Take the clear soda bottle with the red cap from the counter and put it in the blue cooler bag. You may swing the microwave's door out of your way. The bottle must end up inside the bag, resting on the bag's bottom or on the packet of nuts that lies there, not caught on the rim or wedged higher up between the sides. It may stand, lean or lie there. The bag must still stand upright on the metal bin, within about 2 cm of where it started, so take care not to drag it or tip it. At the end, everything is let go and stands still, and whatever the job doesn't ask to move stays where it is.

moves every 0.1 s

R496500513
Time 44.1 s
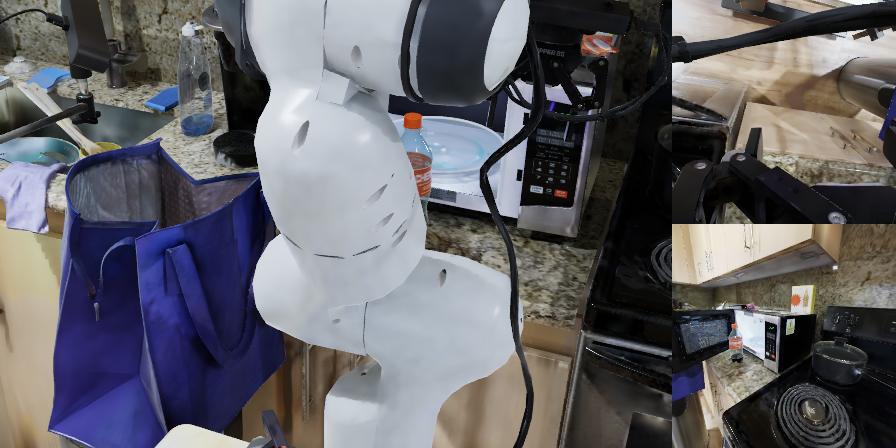C529 R556612500489599490402491520088e504545403

R493501525501499499500
R487501547502499498500
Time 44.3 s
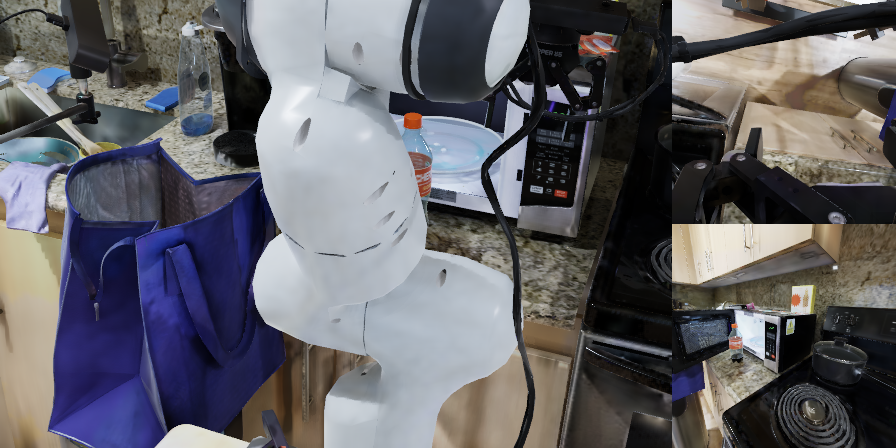C529 R556613502490599490402492519088e505544404

R482500566503499498500
R478500582503499498500
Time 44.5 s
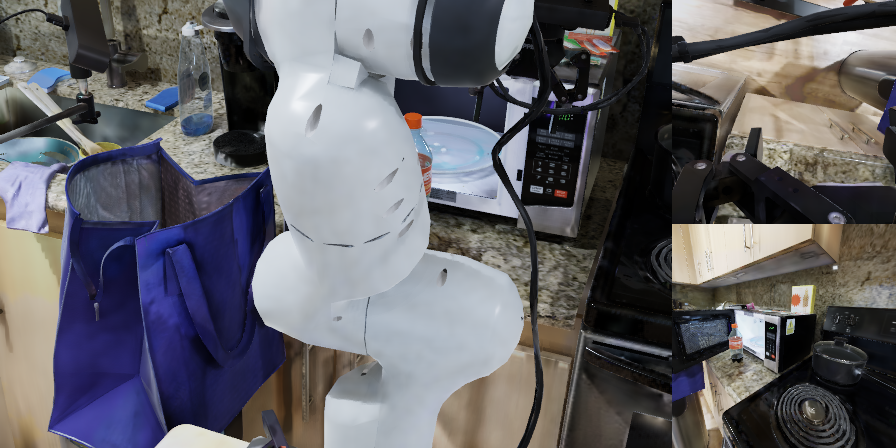C529 R553613510491599492402493518088e506543408

R477500590503499498500
R477501595503499498500
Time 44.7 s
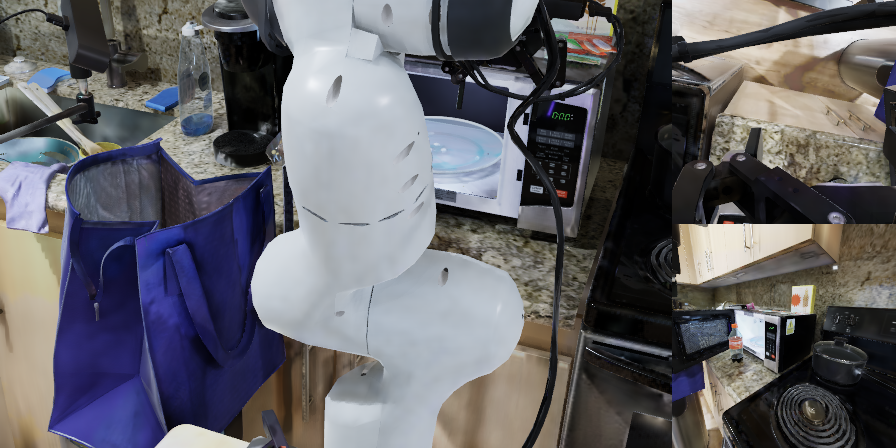C529 R549613522493600493402494517088e508542415

R477501597503500498500
R477500597503500498500
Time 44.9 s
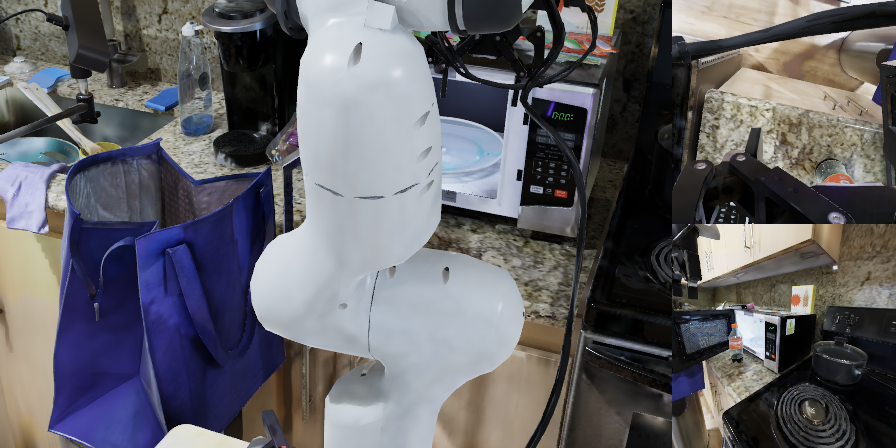C529 R545614535495600495401496516088e510540424

R477500597503500498500
R476499597503500498500
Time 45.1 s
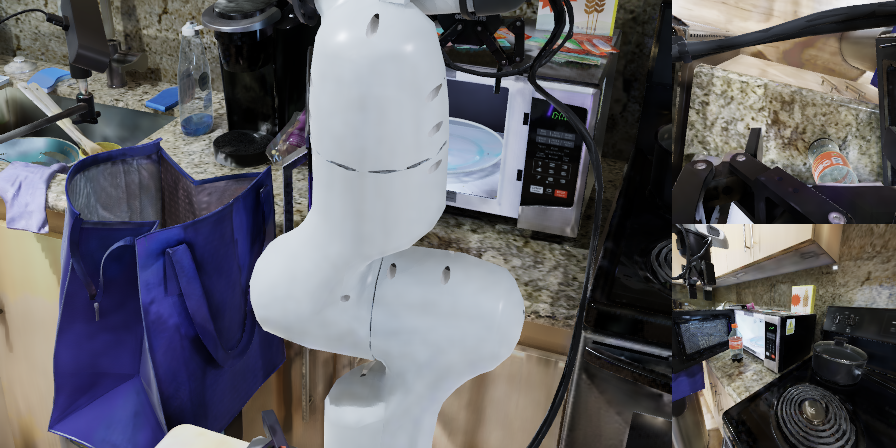C529 R542615547497600496401498515088e512540434

R476500598503499498500
R478504592503499498500
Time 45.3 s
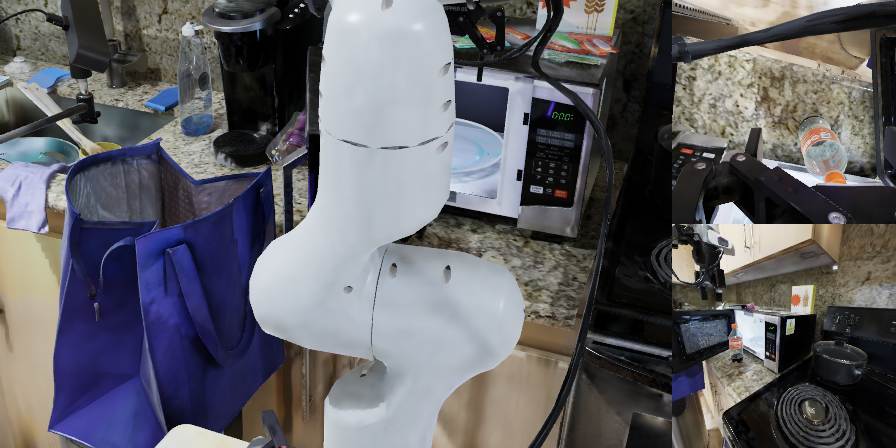C529 R537615560498600498401498514088e514541443

R482508586503499498500
R486516577
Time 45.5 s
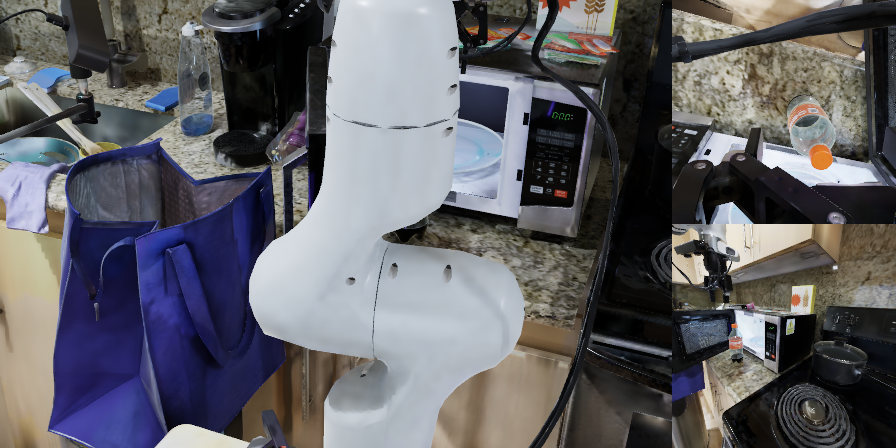C529 R534617571498600499401498513088e515544452

R489522571
R492523559
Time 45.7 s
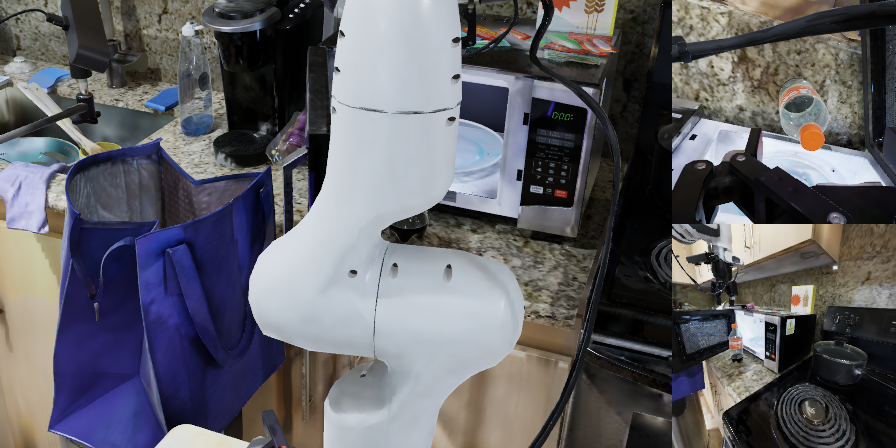C529 R531621580497600500401498513088e516547460

R494523550
R498514535500501497500
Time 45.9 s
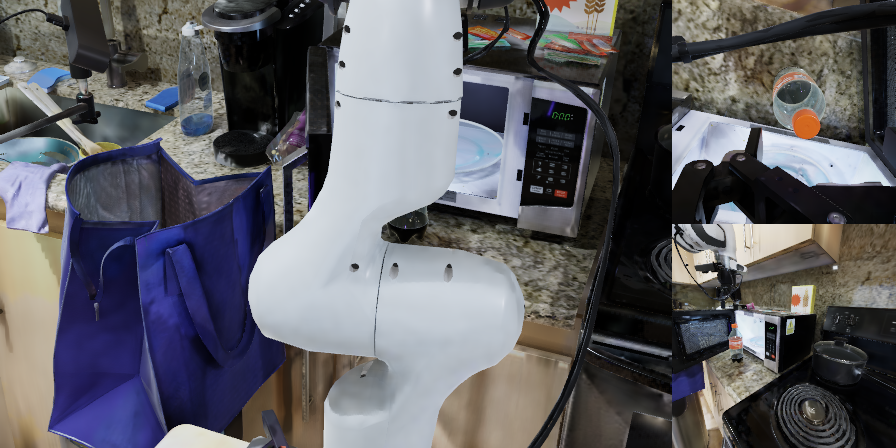C529 R530625586497600499401498513088e517549466

R500505523501501497500
R502497514501501497500
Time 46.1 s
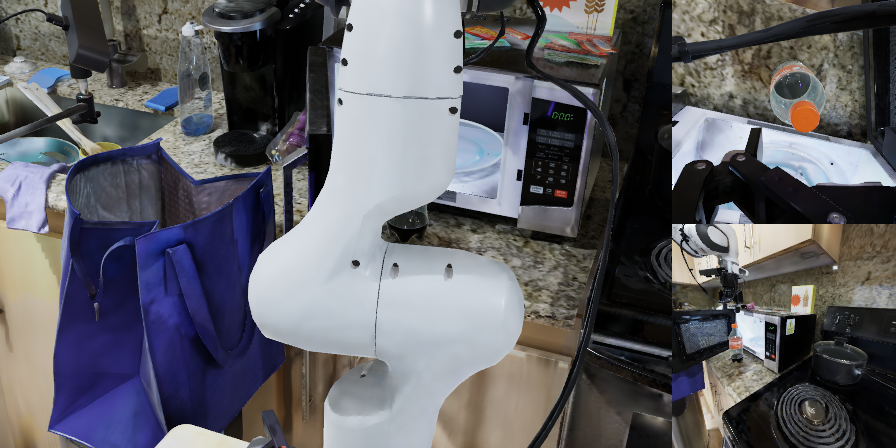C529 R530627588498600499401498513088e517551469

R502494508501501497500
R502493506
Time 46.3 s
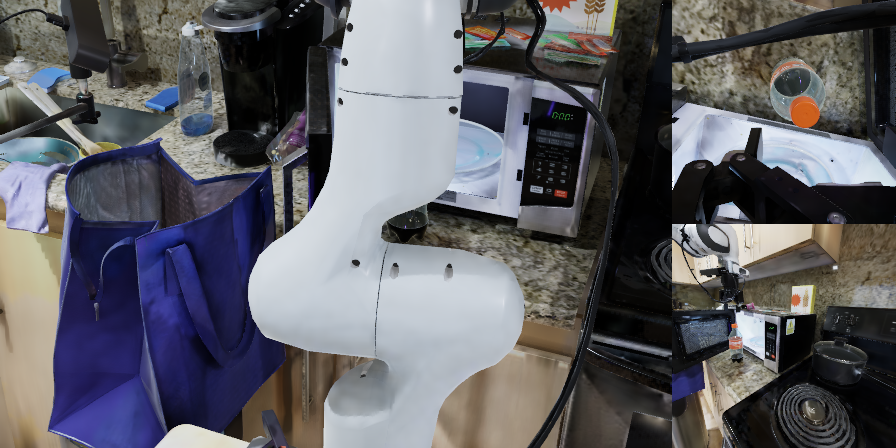C529 R530626589498600499401498513088e517551470

R502495505
R501497503
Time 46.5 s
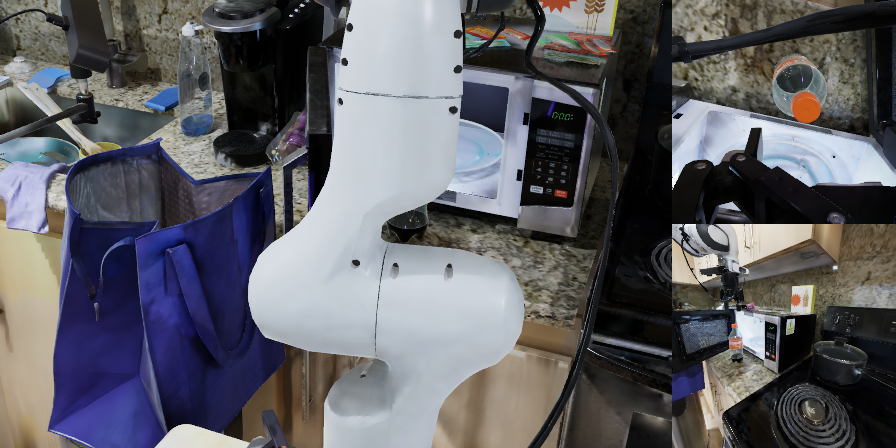C529 R530625590499600500401499513088e517551470

hold
hold
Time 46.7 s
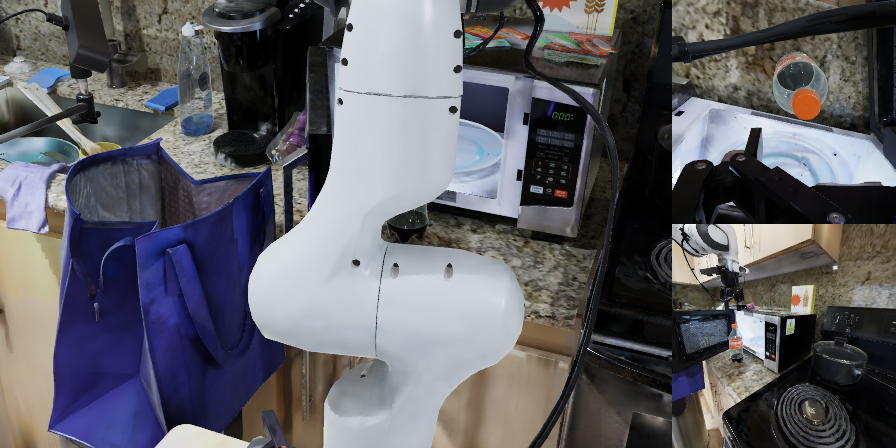C529 R530625590500600500401500514088e517551470

hold
hold
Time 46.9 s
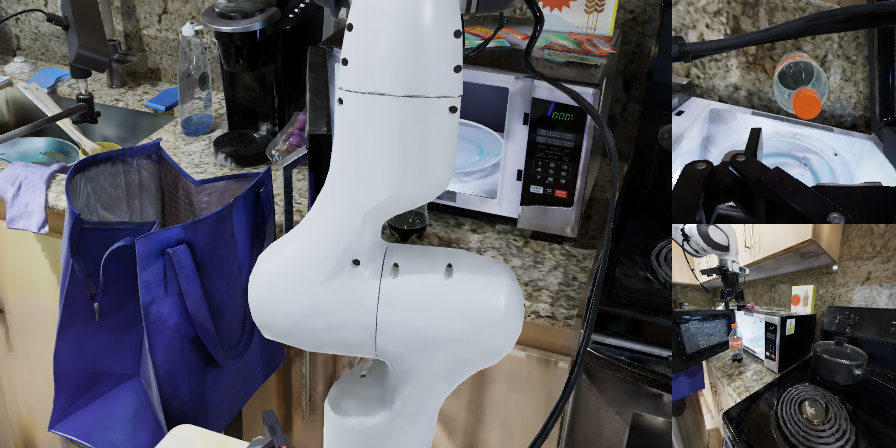C529 R530625591500600500401500514088e517552470

hold
R500499498
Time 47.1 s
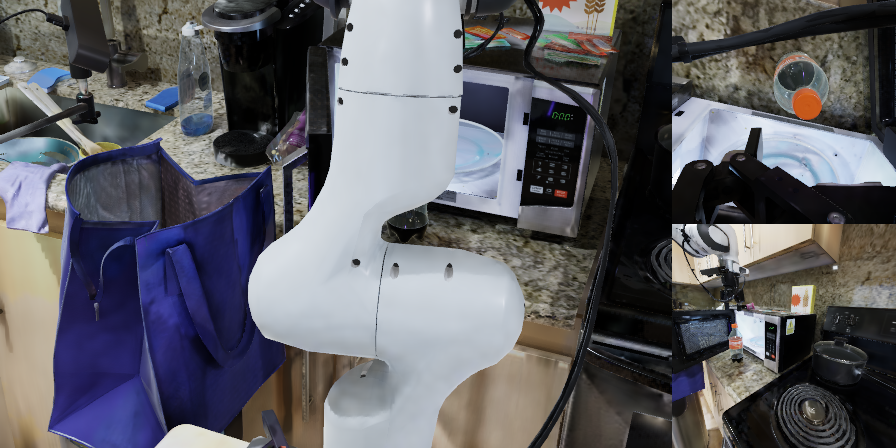C529 R530626590500600500401500514088e517552471

hold
hold
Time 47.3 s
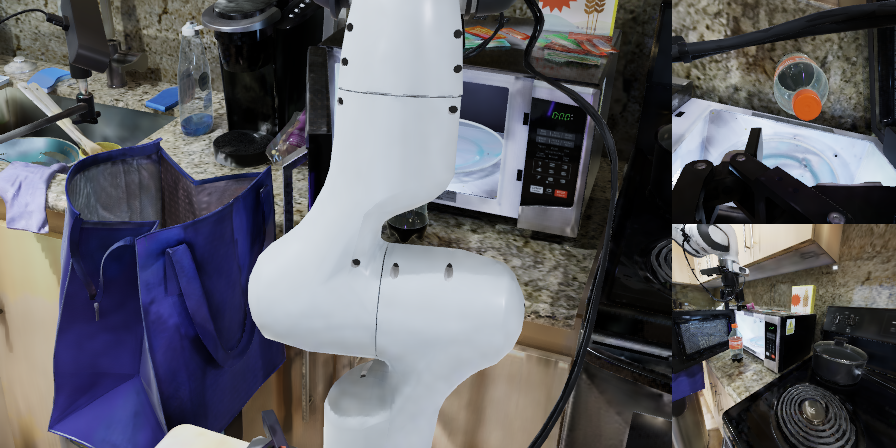C529 R530625590500600500401500514088e517552471

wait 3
R500514500
R501526501
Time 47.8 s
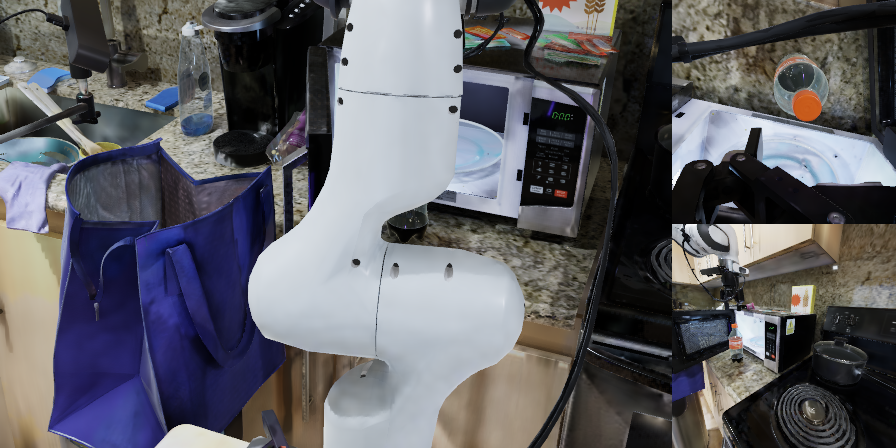C529 R530626590500600499401500514088e517552471

R501527501
R501531503
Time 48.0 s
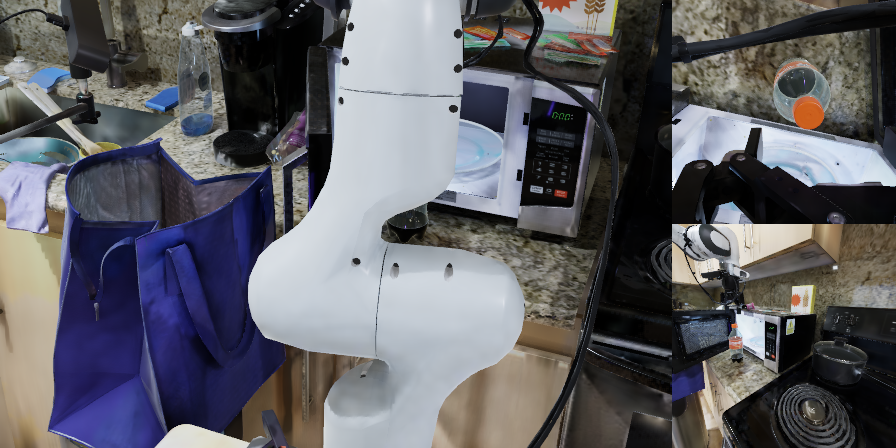C529 R530630590500600497401500514088e517552472

R502530503
R502528503503500500500
